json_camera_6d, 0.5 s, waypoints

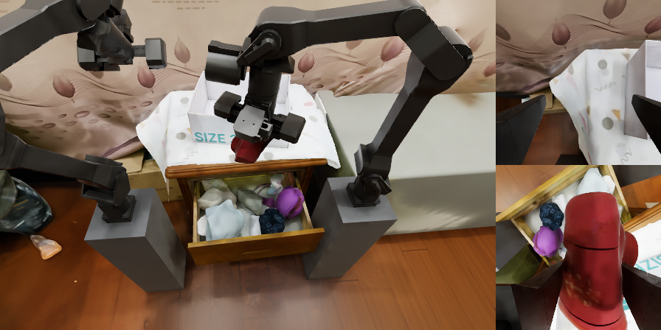R 19 -60 580, -7 59 81, -91 -36 18, 46. L -285 -248 637, -6 0 100, 100 -6 6, 86. Camera 810, 1 -64 -77
{"right": {"position": [0.019, -0.060, 0.580], "rotation": [-0.398, 0.723, -0.564, -0.915, -0.362, 0.181], "gripper": 0.046}, "left": {"position": [-0.285, -0.248, 0.637], "rotation": [-0.059, -0.998, -0.002, 0.996, -0.059, 0.059], "gripper": 0.086}}

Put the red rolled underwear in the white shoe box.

{"right": {"position": [-0.021, -0.189, 0.638], "rotation": [-0.845, 0.388, -0.368, -0.516, -0.772, 0.372], "gripper": 0.001}, "left": {"position": [-0.221, -0.123, 0.604], "rotation": [-0.084, -0.957, 0.278, 0.995, -0.066, 0.075], "gripper": 0.086}}
